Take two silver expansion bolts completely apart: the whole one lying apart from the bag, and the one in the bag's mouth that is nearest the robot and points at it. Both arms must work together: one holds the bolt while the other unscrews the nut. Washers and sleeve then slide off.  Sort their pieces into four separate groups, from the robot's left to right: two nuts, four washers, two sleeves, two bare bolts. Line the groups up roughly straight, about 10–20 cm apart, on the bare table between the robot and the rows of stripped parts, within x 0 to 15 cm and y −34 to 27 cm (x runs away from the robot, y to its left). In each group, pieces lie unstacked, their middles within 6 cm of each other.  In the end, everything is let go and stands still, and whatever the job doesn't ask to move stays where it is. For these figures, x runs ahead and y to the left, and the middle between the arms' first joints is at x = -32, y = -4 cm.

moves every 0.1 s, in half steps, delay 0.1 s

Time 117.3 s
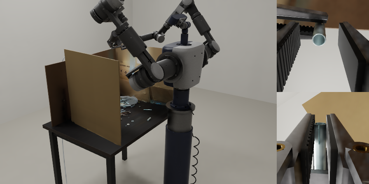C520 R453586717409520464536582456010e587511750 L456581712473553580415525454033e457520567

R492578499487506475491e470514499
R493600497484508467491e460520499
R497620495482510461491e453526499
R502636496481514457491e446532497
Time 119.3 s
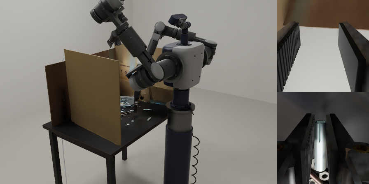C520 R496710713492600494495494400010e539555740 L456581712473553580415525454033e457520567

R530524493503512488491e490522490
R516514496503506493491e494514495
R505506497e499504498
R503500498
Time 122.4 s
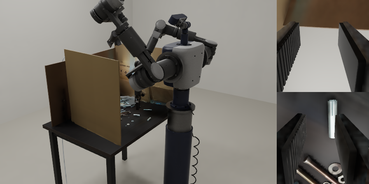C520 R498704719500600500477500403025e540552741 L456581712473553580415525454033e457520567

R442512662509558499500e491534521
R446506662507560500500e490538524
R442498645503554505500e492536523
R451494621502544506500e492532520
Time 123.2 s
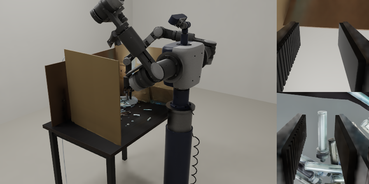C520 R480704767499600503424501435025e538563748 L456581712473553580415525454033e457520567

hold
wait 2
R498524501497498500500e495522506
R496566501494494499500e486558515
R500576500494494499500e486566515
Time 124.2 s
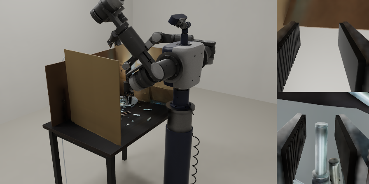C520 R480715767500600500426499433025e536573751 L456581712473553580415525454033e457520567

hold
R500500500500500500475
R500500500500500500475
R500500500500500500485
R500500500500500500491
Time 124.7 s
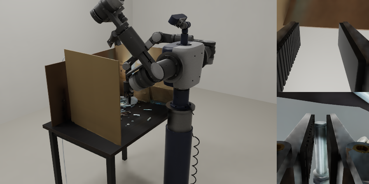C520 R480715768499600500426500433010e536572751 L456581712473553580415525454033e457520567

R500500500500500500491
R500500500500500500491
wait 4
R511478492500500497491e504478495
R538426470503500490491e516426484
R558386458507498485491e529390475
R544400466506496491491e530406476
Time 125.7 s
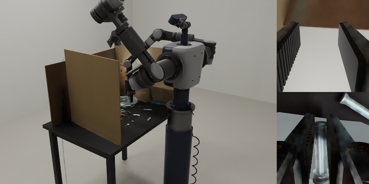C520 R486706764505600501425505434010e537566749 L456581712473553580415525454033e457520567

R516452484e515456487
R500486497
hold
hold
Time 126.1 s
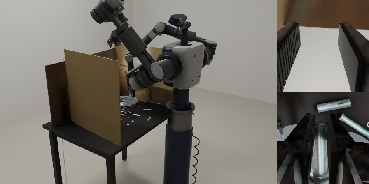C520 R490696761507600503427507432010e541555747 L456581712473553580415525454033e457520567

hold
R497500502501498502491e500498497
R487496512503492505491e503494500
R473490524505484511491e506488505
R461482535506478515491e511480509
R453474544510470520491e515474511
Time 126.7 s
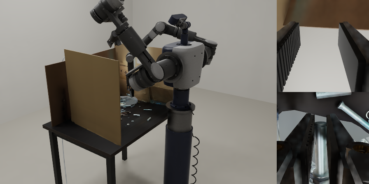C520 R486696764501600507433506426010e542553747 L456581712473553580415525454033e457520567

R442466546510464525491e519468513
R435454547514458527491e523466515
R425442546517454530491e527462517
R421430534518448532491e532460517
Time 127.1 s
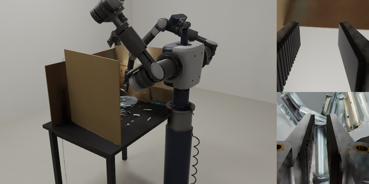C520 R472688773479597513458503409010e546547750 L456581712473553580415525454033e457520567

R423416526522446534491e534456517
R425406512523444535491e539454516
R429396497526440536491e542456517
R434386481527440537491e543456516
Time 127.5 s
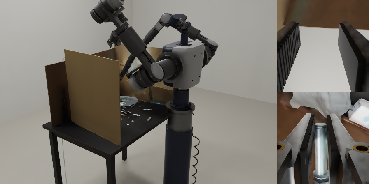C520 R454669777448585513499514401010e553539753 L456581712473553580415525454033e457520567

R444378464527442537491e545456515
R454374449528444539491e547458513
R467372440526446540491e547460513
R482372427526448540491e547462511
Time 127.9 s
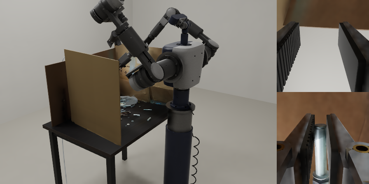C520 R442643767423564499535541415010e562530756 L456581712473553580415525454033e457520567

R497376424525452539491e546464509
R507380424521458536491e545468507
R515388425521462536491e542472507
R521402430516468533491e536476506
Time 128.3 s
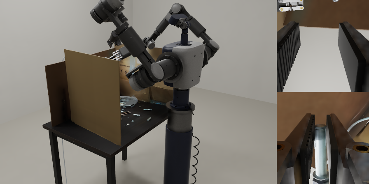C520 R441617749411541478545567441010e571523758 L456581712473553580415525454033e457520567

R523414436513474528491e532480504
R523430449512480523491e527484503
R519450464507486517491e518490502
R512472482503492510491e511494502
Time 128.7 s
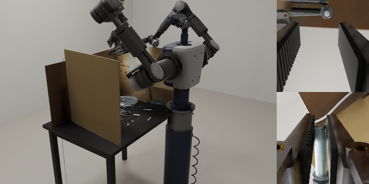C520 R446600737410526465540581456010e577519759 L456581712473553580415525454033e457520567

R504490495e504498502
hold
hold
hold
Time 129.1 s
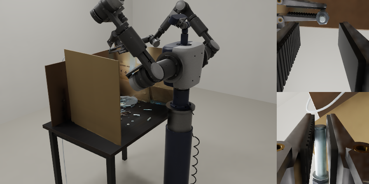C520 R447597735410523463538582458010e578519759 L456581712473553580415525454033e457520567

hold
L500500500488524535500
L500500500475548572500
L500500500473552579500
L500500500474552577500
L500500500474552577500
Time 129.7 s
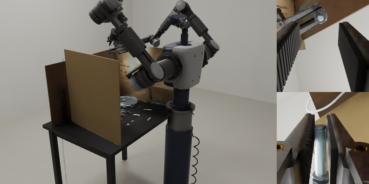C520 R447597735410523463538582458010e578519759 L455581712472553580405470487033e455521567

L500502500473552579500
L500502500473552579500
L500500500474552577500
L500500500473552579500e503498498
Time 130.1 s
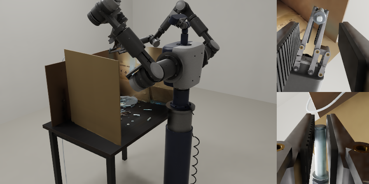C520 R447597735410523463538582458010e578519759 L455581712473553580445423532033e453522568

L500500500473552579500e504496499
L500500500474552580500
L500500500474552580500
L500502500473552579500
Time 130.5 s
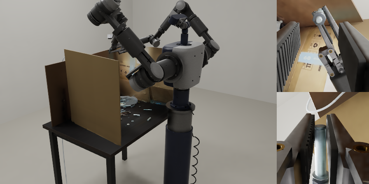C520 R447597735410523463538582458010e578519759 L455581712472553580518421559033e453522568

L500500500474552577500
L500500500474552577500
L500500500473550579500
L500500500473552579500
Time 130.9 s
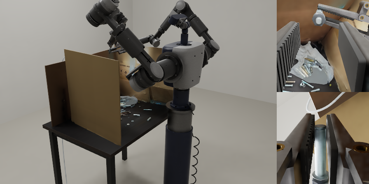C520 R447597735410523463538582458010e578519759 L455581712473553580579465550033e452524568

L501500502473552579500
L500500500474552577500e504496499
L502500499473552579500e505496497
L497500500486526542500
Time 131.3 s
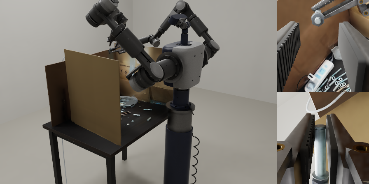C520 R447597735410523463538582458010e578519759 L456582712473554580595530512033e451524568

L501500502499504506500
hold
hold
hold
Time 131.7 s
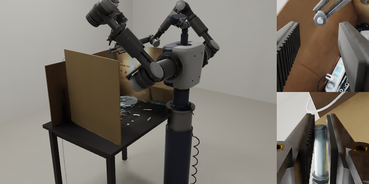C520 R447597735410523463538582458010e578519759 L455581712472553580591541504033e450525569

L494510516498504504500e480518520
L484536553496508508500e444556562
L477556578496510508500e422590590
L481556563496506505500e438584574
L493530527e471542535
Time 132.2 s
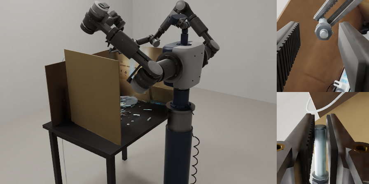C520 R447597735410523463538582458010e578519759 L451588723473553580588547499033e442534579

L503510508
hold
hold
hold
L500500500500500500491
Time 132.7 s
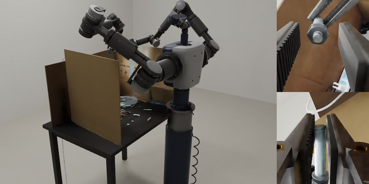C520 R447597735410523463538582458010e578519759 L451591725473554580588547498033e439539583

L500500500500500500491
L500500500500500500481
L500500500500500500484
L500500500500500500487
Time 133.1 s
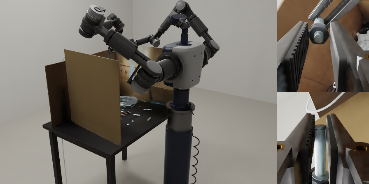C520 R447598735410523463538582458010e578519759 L451591725473553580588547498018e439539583

L500500500500500500488
L500500500500500500492
L500500500500502500492
L499500498513476463492
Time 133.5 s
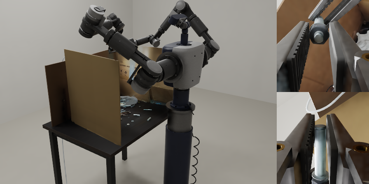C520 R447597735410523463538582458010e578519759 L451590725473553580588547498017e439539583

L499500498525452425490
L503500500526450420490
L500502500524448421490e501498502
L500502500524448421490e504494499
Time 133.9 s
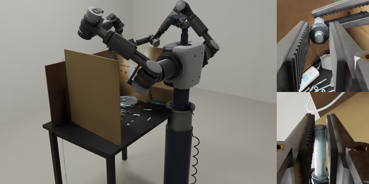C520 R447597735410523463538582458010e578519759 L451590725473553580594494535017e437541583

L500498500526448420490
L500498500526448420490
L500500500526448420490
L500500500527448421490e502498499
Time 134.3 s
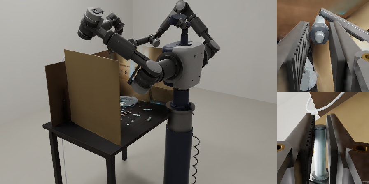C520 R447597735410523463538582458010e578519759 L451590725474554580549436559017e437542584

L502502499526448420490e505492497
L500500500524448421490
L500500500526448423490
L502500499527448421490
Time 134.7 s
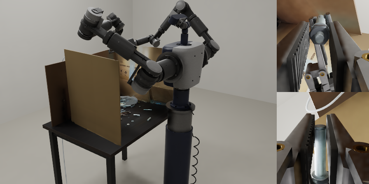C520 R447597735410523463538582458010e578519759 L451590725473553580475416548017e437542584

L502500499526450420490
L500500500526450420490e504494495
L500500500526448420490e509486496
L499498498526448423490
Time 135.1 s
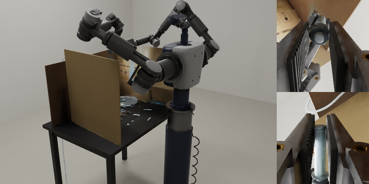C520 R447598735410523463539582458010e578519759 L451590725474553581416447508017e436543584

L500500500526448423490
L501502502526448420490
L503502500526450420490e503496498
L502502499524450421490e506490495
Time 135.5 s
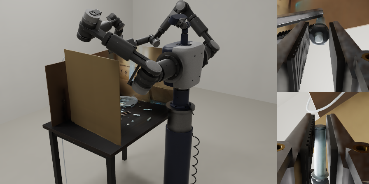C520 R447598735410523463538582458010e578519759 L451590725473553580407509464017e435544584

L496498498526448423490
L500498500527448421490
L503502500524448421490
L501502502526448420490e504494499
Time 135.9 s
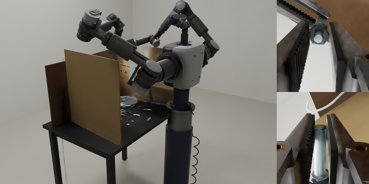C520 R447597735410523462538582458010e578519759 L451590724473553580453566441017e435544584

L500500500526448420490e505488494
L498500497524448421490
L500498500527448421490
L501500502514474458490
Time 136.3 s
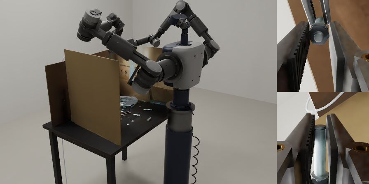C520 R447598735410523462538582458010e578519759 L451590724473554580528584453017e436544584

L503502500503498493490
Le505494497
Le505492497
hold
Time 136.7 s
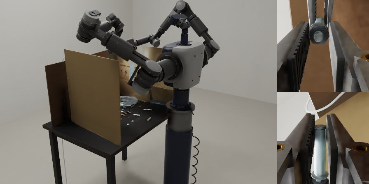C520 R447598735410523463538582458010e578519759 L451590724474553580540582459017e435545584

hold
hold
L500500500500500500515
L500500500500500500515
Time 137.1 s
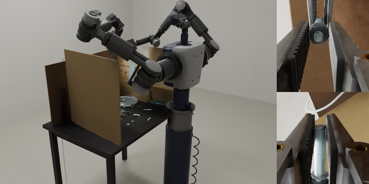C520 R447598735410523463538582458010e578519759 L451590724474553580540582459017e435544584

L500500500500500500513
hold
hold
hold
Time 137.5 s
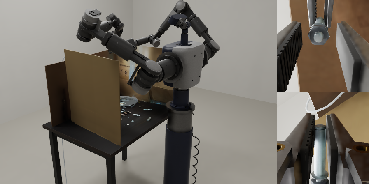C520 R447598735410523463538582458010e578519759 L451590724474553581540582459030e435544584

hold
L500500500487524537500
L500500500476548574500
L497498500474552580500
L499498498474552580500e520472493
L500498500476552579500e520472493
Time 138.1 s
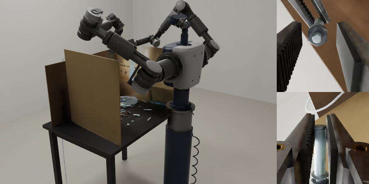C520 R447598735410523463538582458010e578519759 L451591724474554580478578441030e437542583

L497498500475550582500
L497498500474550580500
L500500500474552580500
L500498500474552580500
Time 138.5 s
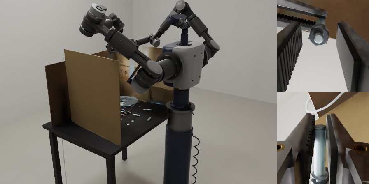C520 R447598735410523463538582458010e578519759 L451590724473553580418532452030e440537582

L500500500474552580500
L500498500474552580500
L499500498474552580500
L498498501474552580500
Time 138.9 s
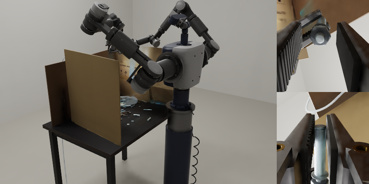C520 R447598735410523463538582458010e578519759 L451590724474553581406466492030e442535581

L497500500473552579500
L500500500473552579500
L500498500476552579500
L500498500476552579500
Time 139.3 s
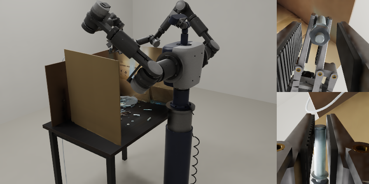C520 R447598735410523463538582458010e578519759 L451590725474554580450421536030e443533581

L497500500474552580500
L500500500474552580500
L500500500474552580500
L500500500474552580500
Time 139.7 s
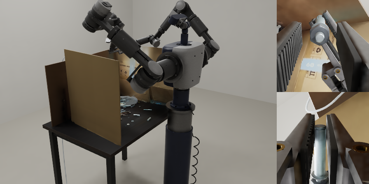C520 R447598735410523463538582458010e578519759 L451590724474553580524423559030e444532581

L500500500476552579500
L500500500476552579500
L500500500473552579500e512488499
L500500500474552580500
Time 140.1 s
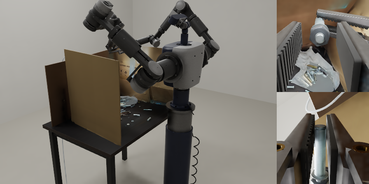C520 R447598735410523463538582458010e578519759 L451590724474553580583470546030e446530580

L497498500475552582500
L499500498474552580500
L500498500473552579500
L500498500486526542500
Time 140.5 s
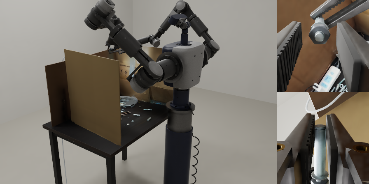C520 R447598735410523463538582458010e578519759 L451590724474554580593536506030e447529580

L500500500499504506500
L500500500
hold
hold
